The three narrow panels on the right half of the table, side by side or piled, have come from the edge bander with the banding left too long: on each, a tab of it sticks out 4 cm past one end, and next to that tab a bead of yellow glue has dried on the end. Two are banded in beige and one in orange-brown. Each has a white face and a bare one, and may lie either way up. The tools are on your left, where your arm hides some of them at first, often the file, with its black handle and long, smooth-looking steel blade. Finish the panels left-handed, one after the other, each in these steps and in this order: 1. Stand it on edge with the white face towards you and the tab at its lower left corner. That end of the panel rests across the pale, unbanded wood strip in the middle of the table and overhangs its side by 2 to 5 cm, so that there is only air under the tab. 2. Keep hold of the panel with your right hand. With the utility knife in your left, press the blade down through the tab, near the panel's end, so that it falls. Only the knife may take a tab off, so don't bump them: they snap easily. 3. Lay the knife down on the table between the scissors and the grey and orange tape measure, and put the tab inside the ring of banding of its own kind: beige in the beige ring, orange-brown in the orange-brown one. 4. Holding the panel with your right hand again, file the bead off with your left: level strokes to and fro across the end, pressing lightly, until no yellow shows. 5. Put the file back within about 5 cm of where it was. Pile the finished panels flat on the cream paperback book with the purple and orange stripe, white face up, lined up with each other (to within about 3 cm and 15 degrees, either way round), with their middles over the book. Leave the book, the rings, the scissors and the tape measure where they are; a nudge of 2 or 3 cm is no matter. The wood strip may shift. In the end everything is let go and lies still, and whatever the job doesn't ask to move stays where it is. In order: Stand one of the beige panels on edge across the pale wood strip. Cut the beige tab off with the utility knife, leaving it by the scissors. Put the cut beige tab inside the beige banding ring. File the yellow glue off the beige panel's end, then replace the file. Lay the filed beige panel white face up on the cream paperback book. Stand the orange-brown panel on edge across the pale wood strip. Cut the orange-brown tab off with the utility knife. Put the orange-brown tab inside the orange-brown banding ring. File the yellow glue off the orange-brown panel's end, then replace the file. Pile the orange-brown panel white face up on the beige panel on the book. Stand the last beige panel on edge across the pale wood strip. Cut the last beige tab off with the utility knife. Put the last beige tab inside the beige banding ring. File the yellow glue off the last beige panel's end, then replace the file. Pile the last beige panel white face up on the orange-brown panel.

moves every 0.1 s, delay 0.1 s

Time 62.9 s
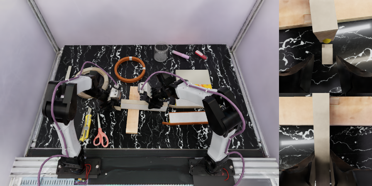C559 R505730368430572501503502600022 L463738371575565489485500401046

L499504498
L499503498499499501460
L498503498499499501460
L497503498499499502467
L497503499500500502481
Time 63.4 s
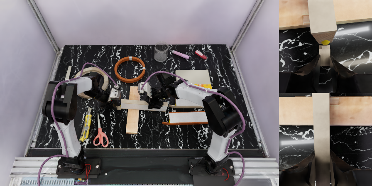C559 R505730368430572501503502600022 L464738370577563489486499401020

L497503499500500502481
L497503499500500502481
L497503499
L497503499
L497503499
L497503499
L497503499
L497503499
L497503499
L497503499
L497503499
L497503499
L497503499
L497503499
L497503499
L495492499
L493481499
L490459500
L488437501
L484427518503496501490
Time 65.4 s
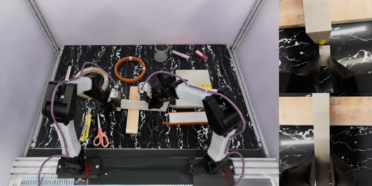C559 R505730368430572501503502600022 L463736368576564487487495401020

L480427529504491501490
L476453533502487501490
L474477534499484501490
L474492535499483501490
L473498540499482501490
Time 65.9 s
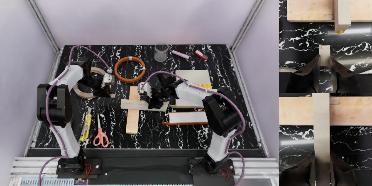C559 R505730368430572501503502600022 L456720379576566498499498400020

L472498547502482501490
L472494552504482501490
L470491553505481500490
L468490553506481500490
L466489551506481500490
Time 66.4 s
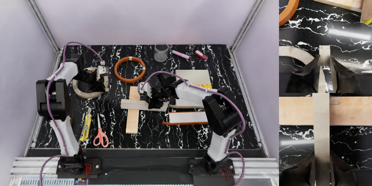C559 R505730368430572501503502600022 L446724392573567511520494402020

L464488551506481499490
L463488550506481499490
L463488548506481499490
L467497542506484499490
L472503537506487500490
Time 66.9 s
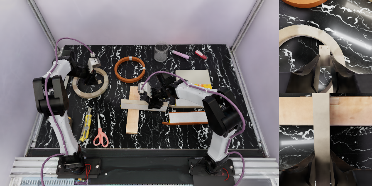C559 R505730368430572501503502600022 L434725405569567527542493410020

L481502529507491500490
L487504523507495501490
L492504519508497501490
L493508514506498500490
L494512510505499500490
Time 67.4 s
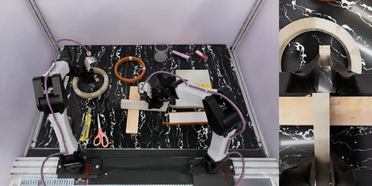C559 R505730368430572501503502600022 L430730411567566534550495414020

L494509510504499500490
L494504510505499501490
L494501511506499501490
L494502510505499501490
L494503510505499500490
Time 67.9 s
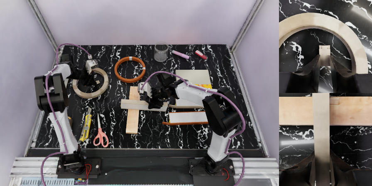C559 R505730368430572501503502600022 L430736411566566535550494414020

L494502510505500500490
L494500509504500500490
L494497509504500500490
L494494509505500500490
L494494509505500500490
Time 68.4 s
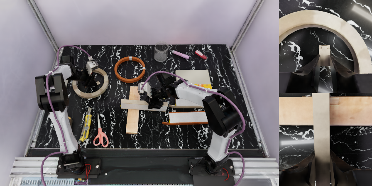C559 R505730368430572501503502600022 L430738411566566535551495414020

L494494509505500501490
L494494508504500500490
L495494508504500500490
L496494507504500500490
L499494506503500500490
L500495505
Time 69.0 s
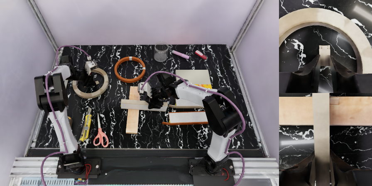C559 R505730368430572501503502600022 L428738412566566537552496414020

L501495504
L501495504
L502496503
L502498501
L502499499
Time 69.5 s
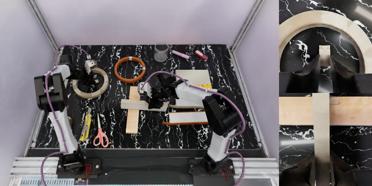C559 R505730368430572501503502600022 L428737413565565538552498414020

L502500499
L502500499
L502500499
L502500499
L502500499
L502500499
hold
L501500499500501500518
L501500499500500500518
L500500499500500500516
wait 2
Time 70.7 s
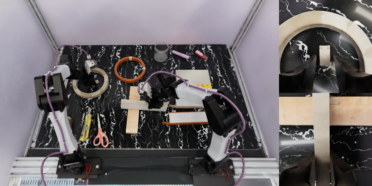C559 R505730368430572501503502600022 L428737413566565538552498414037

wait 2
L500496499
L500492499
L500472499
L500452499
L500440500
L500434501
L501444497
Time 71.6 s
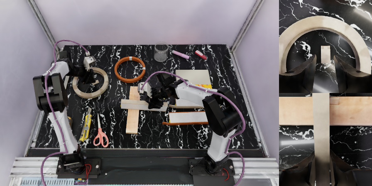C559 R505730368430572501503502600022 L427729415566565538552498414037

L501458493
L495474488496497502500
L489481487495493505500
L478485484494487510500
L467488483493481514500
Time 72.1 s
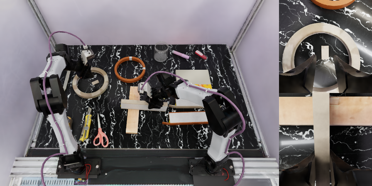C559 R505730368430572501503502600022 L427719414565566538552497415037

L459494478492476516500
L453500477491472517500
L450502477492470518507
L449500480493469519507
L449497480495469519506
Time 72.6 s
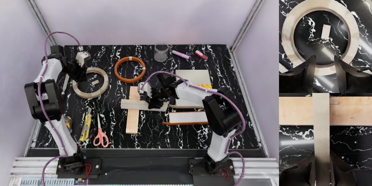C559 R505730368430572501503502600022 L417718406545578543570499428040

L448495480496468519500
L448494478498467518500
L448493477499467518500
L449492475500467518500
L450490475501467518500
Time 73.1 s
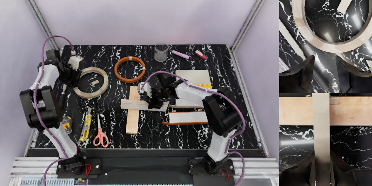C559 R505730368430572501503502600022 L404719397517587547587509452044

L451489474502467517500
L454488476502468517500
L461488481503473514500
L465491484503476513500
L469494485503479511500
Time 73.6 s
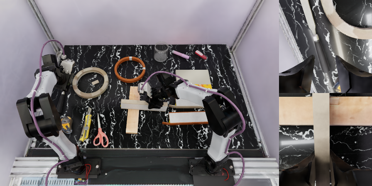C559 R505730368430572501503502600022 L393718388491588547595522477044

L471495485503480511500
L473494487504482510500
L477492491504485509500
L480494494504488508500
L482496497504490507500
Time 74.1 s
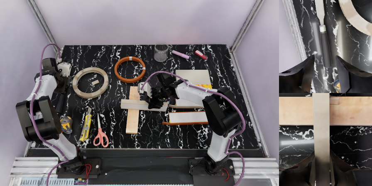C559 R505730368430572501503502600022 L389719384480587545596527490044

L484500496503491506500
L485500496503491506500
L485499497503492506500
L485497497503492506500
L486495498503492505500
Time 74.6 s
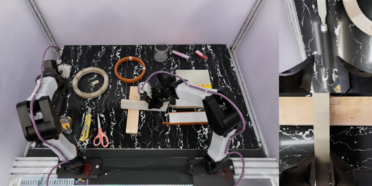C559 R505730368430572501503502600022 L388722383478586545595529492044

L486494498503493505500
L486493498503493505500
L486494497502493505500
L487494497502493505500
L488494497502494505500
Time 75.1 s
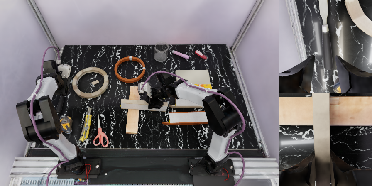C559 R505730368430572501503502600022 L387722383476586546595530494044

L492494498502495504500
L495495499501497502500
L498497500
hold
hold
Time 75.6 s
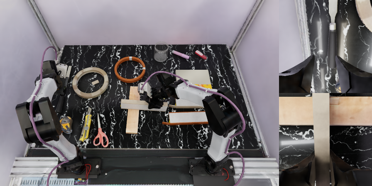C559 R505730368430572501503502600022 L385720383470584546594534500044

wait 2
L499509503
L497518504500499500500
L495529507
L495538506499498499500
L496539504498498499500
L497528503
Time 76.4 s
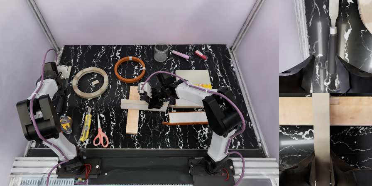C559 R505730368430572501503502600022 L383725384470584546594534501044

L498517504
L498510503
L499511501
L500512498
L500512498497500499500
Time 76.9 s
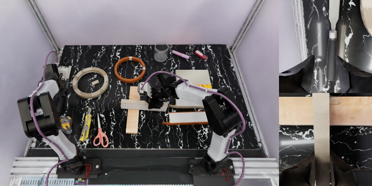C559 R505730368430572501503502600022 L383728386469583547594534503044

L500518497497500499500
L501522497497500499500
L501521497
L501516499
L500512502
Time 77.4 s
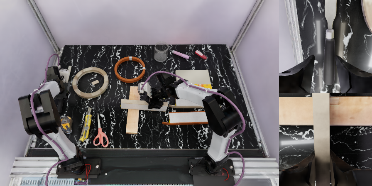C559 R505730368430572501503502600022 L383734384470584544594533502044

L500511502
L500510501
L500510500
L500510501
L500508501
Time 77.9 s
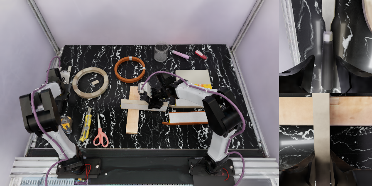C559 R505730368430572501503502600022 L383737385469584545594533502044

L500507500
L500504499
L501504499
L501504498
L501504498
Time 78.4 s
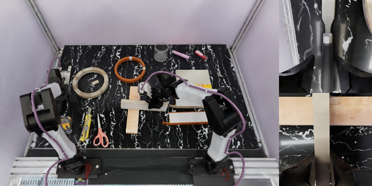C559 R505730368430572501503502600022 L382738385469584546594533502044

L501504498
L501504498
L501504498498500500460
L501504497498500500460
L501503498499500500468
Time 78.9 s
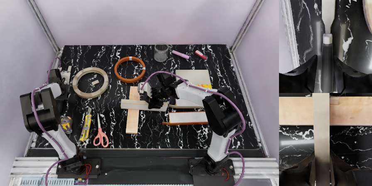C559 R505730368430572501503502600022 L382738385469583545594534503026

L501501498499500500482
L502501499499500500481
L502501499499500499481
L501501499
L502501499
L501501499
L502501499
L501501499
L501501499
hold
L501501499
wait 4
L501489499
L501478499
L500456500
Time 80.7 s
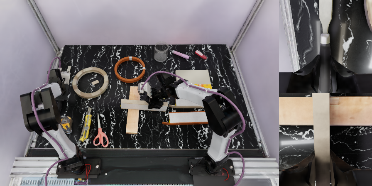C559 R505730368430572501503502600022 L382738384469585544594533503019

L499434503
L507426509508502499490
L515425513514502496490
L529442514518503489490
L540458514519503484490
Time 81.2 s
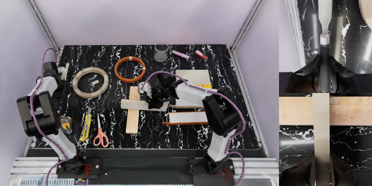C559 R505730368430572501503502600022 L385726382474588539596527503019

L548468515520504480490
L553471515521504478490
L540474513519504484490
L540473513519504483490
L541471515520504482490
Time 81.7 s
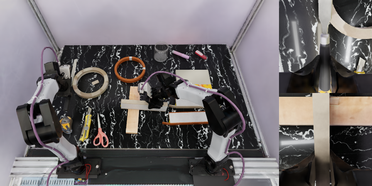C559 R505730368430572501503502600022 L401722381494588547600504504019

L534472516519504486490
L538469516520504484490
L541467516521505482490
L534469516520505485490
L539468513520506482490
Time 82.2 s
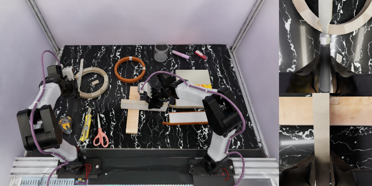C559 R505730368430572501503502600022 L413722378512585551598483505019

L542467512520506480490
L536469512519506484490
L540467508519507482490
L543466507519508480490
L536468508518507483490
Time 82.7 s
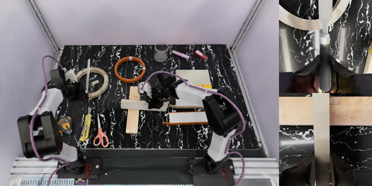C559 R505730368430572501503502600022 L425720375529579554593463504019

L539467504517509481490
L542466501517509479490
L535468502517509483490
L538465497516510481490
L539461496516511479490
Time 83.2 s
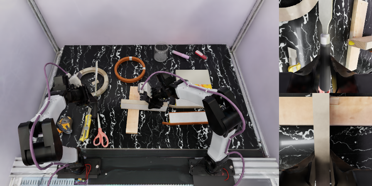C559 R505730368430572501503502600022 L437719370547570554583444501019

L533464498516510482490
L536462491515511480490
L538461487514512478490
L532463490514511481490
L533462485513513480490
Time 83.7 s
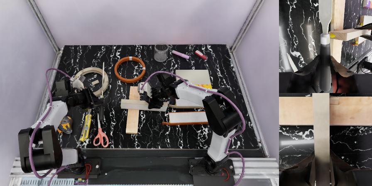C559 R505730368430572501503502600022 L447715364562559551569428499019

L533462482512514479490
L527466486513512482490
L524478488509511485490
L520488494506509488490
L516490498507508491490
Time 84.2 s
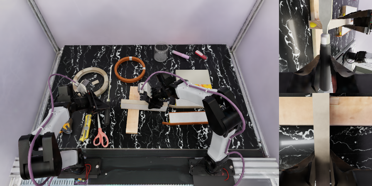C559 R505730368430572501503502600022 L455712358575549545555417498019

L513496500505507493490
L510496503506506494490
L509497504507506495490
L509498503507506495490
L509495503508506496490
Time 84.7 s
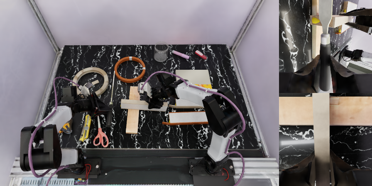C559 R505730368430572501503502600022 L458717356577550539552415507019

L508493504509506496490
L508493505509506496490
L507493505509505496490
L507494506509505496490
L506491506510505496490
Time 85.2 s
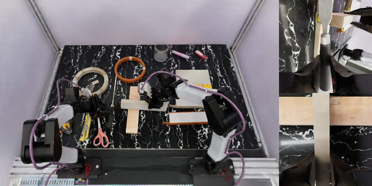C559 R505730368430572501503502600022 L459721356578552535551415512019

L506489506511505496490
L506486505512505496490
L506485506513505496490
L506484506513505496490
L506484506513505496490
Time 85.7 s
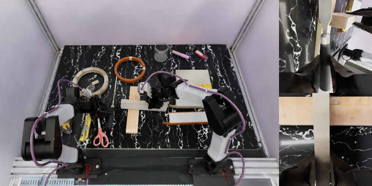C559 R505730368430572501503502600022 L459722356578552535551415513019

L505485505512504497490
L504487504510504497490
L503490503508503498490
L501493502506502499490
L500497501504501500490
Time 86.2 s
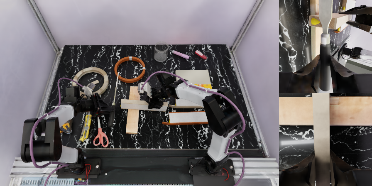C559 R505730368430572501503502600022 L460719357581546536548413504019

hold
hold
L499502500
L499502500
L499502500
